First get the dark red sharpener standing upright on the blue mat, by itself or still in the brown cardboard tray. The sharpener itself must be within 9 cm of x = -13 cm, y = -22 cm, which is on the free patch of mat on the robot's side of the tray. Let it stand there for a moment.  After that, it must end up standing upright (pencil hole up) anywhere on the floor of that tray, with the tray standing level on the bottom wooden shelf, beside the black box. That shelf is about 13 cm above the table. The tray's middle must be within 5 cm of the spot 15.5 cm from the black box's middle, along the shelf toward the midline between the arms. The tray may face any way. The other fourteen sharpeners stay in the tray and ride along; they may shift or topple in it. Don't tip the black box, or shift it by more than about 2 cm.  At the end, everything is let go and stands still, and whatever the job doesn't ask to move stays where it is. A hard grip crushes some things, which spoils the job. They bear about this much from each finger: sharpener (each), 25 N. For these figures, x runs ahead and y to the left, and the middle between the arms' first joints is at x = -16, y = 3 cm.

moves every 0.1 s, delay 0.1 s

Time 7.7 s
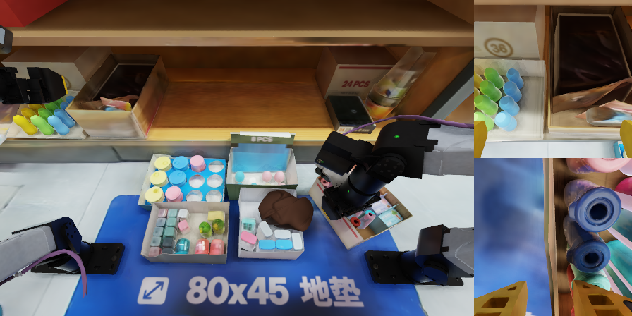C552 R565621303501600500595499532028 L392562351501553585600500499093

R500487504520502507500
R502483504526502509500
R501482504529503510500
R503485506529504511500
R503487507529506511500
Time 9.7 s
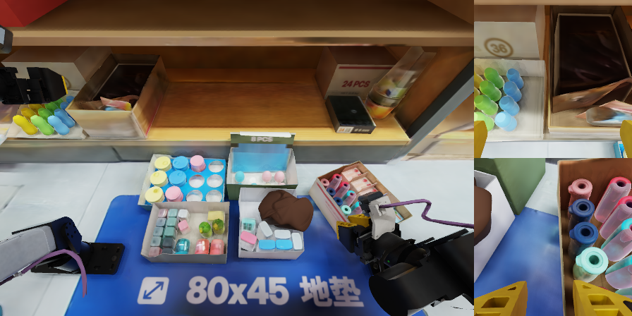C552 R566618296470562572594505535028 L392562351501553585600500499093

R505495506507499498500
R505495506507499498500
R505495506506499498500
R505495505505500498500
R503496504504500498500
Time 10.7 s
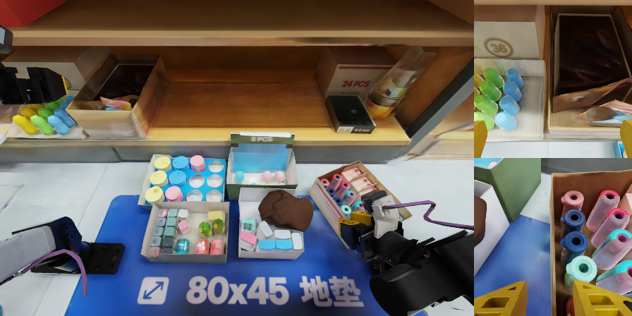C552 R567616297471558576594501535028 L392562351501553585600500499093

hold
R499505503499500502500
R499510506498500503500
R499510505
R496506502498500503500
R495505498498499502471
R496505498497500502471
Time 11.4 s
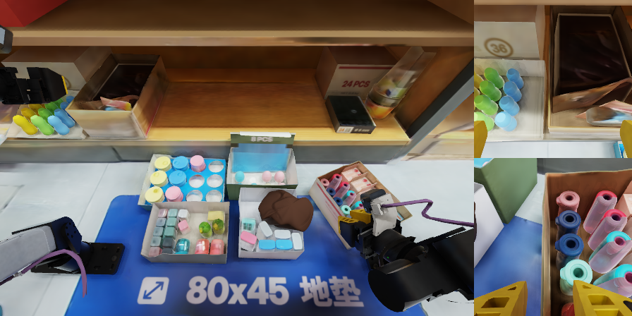C552 R568618299471557577594501535020 L392562351501553585600500499093

R495505498497500503489
R496505498497500503500
R497505498497500502500
R498505498497500502500
R499500499498501501499
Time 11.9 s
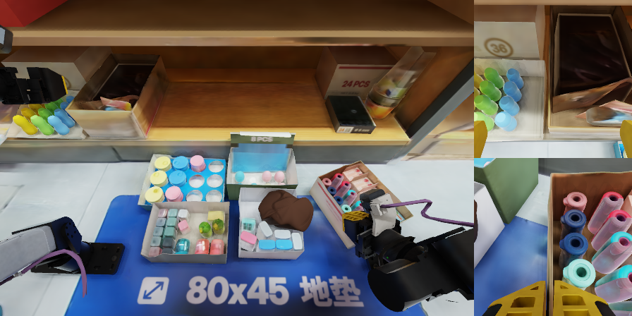C552 R568618299471557577593500536002 L392562351501553585600500499093

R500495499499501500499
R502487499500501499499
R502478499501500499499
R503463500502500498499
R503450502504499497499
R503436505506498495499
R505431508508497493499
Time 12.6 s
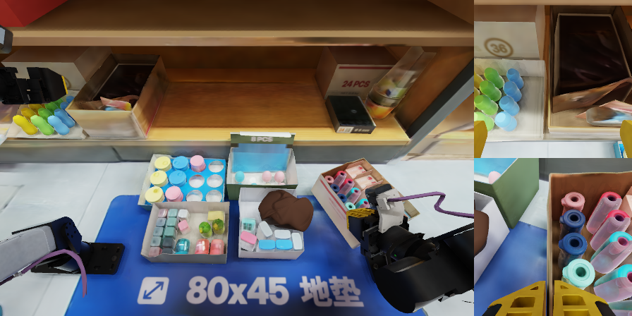C552 R567610298471559576594502534002 L392562351501553585600500499093

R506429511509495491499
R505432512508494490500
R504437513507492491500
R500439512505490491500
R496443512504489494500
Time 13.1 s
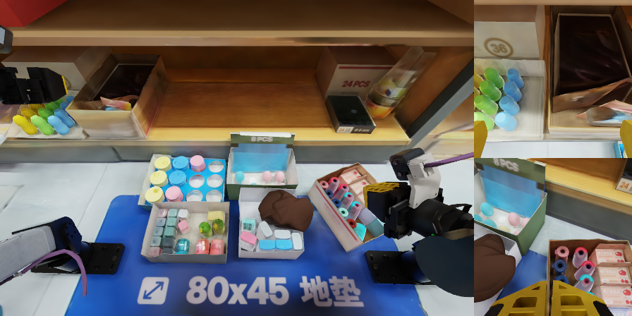C552 R565585301469555577592497539000 L392562351501553585600500499093

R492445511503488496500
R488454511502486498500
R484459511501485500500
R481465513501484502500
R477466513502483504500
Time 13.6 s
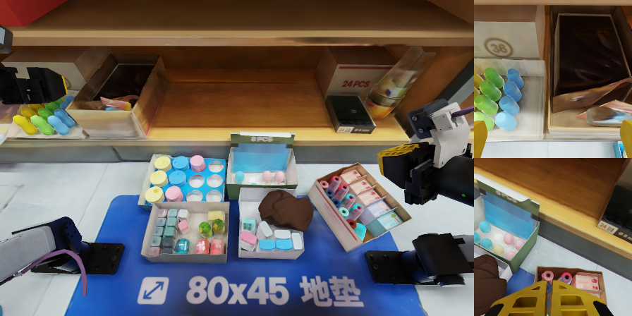C552 R566569309469555578589488543000 L392562351501553585600500499093

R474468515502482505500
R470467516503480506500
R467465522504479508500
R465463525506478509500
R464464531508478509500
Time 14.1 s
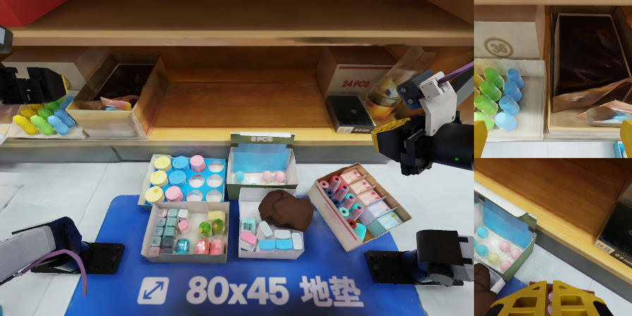C552 R565565319465556575585486550000 L392562351501553585600500499093

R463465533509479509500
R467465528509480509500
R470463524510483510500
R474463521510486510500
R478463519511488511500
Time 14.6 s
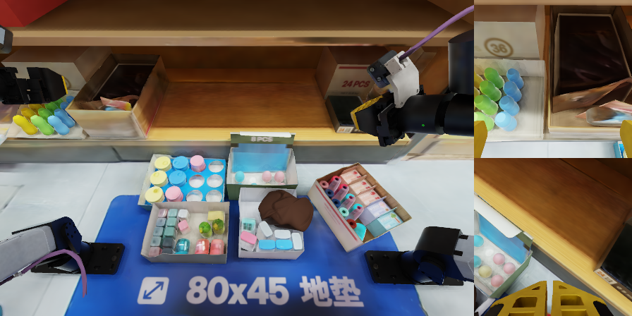C552 R560565333460558570580485558000 L392562351501553585600500499093

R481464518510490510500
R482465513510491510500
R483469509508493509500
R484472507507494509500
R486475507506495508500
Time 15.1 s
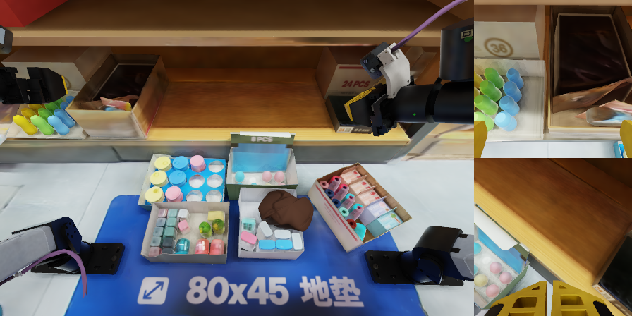C552 R559565338457557570578485561000 L392562351501553585600500499093

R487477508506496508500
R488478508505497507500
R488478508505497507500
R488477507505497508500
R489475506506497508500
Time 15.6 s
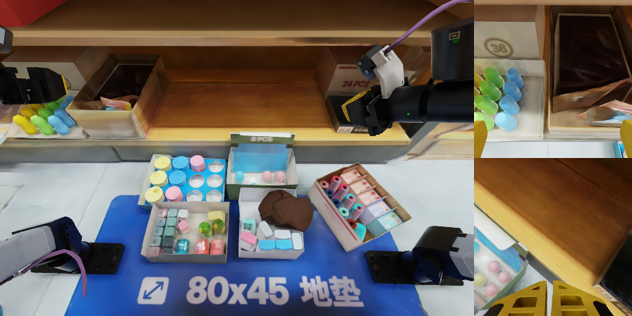C552 R558566339458559569578485560000 L392562351501553585600500499093

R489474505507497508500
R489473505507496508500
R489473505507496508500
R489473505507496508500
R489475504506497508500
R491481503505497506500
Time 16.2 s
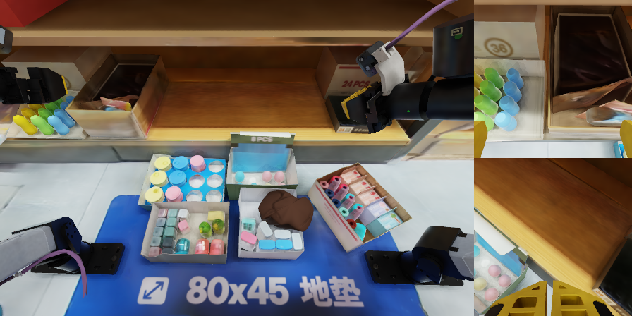C552 R557564340456556570578485560000 L392562351501553585600500499093

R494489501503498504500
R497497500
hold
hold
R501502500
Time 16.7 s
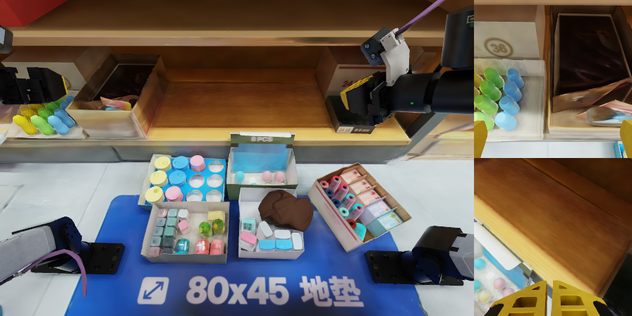C552 R555560341452551571578487562000 L392562351501553585600500499093

R501502500
R501502500
R501502500
R501502500
R501502500
R501502500
R501502500
R504511496498504500514
R508519491497509501506
R512530483496513502506
R517535476496516503500
R519529478498517504500
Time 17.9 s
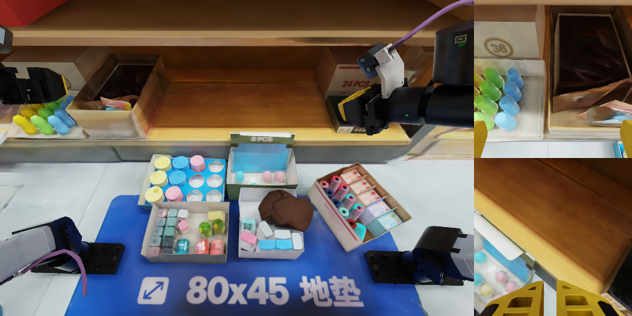C552 R556566337455554571580489559006 L392562351501553585600500499093

R522527480499518504506
R523529480499518503506
R524534478498518502500
R521527484498516501500
R523529483498516501507
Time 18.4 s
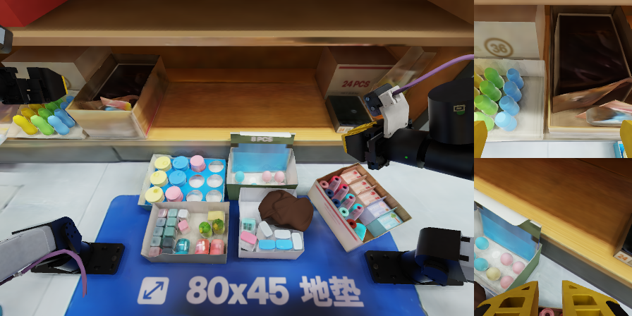C552 R560577326461554574586494550012 L392562351501553585600500499093

R525534480498517501507
R527540474498517501500
R528541474498518502507
R529540476499520504507
R530538478499520504500
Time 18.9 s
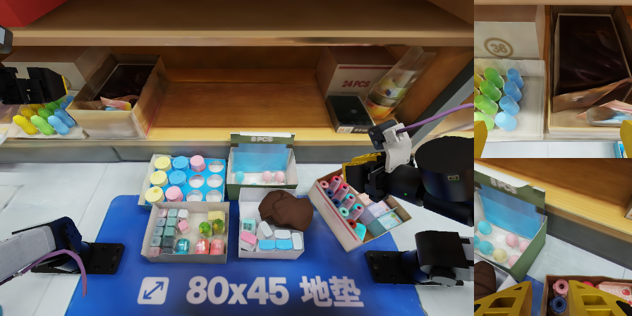C552 R562588315464555575591501542023 L392562351501553585600500499093

R528537479500518503507
R527536481501516502507
R525536482502514500500
R524527492504512498500
R522523497506510496500
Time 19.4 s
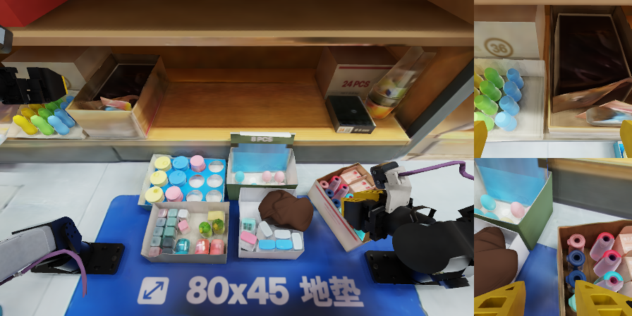C552 R563602301465558573593511535031 L392562351501553585600500499093

R520518500507507496500
R518520499508503493500
R517518499508501492500
R517512504508502493500
R516509507509501493500
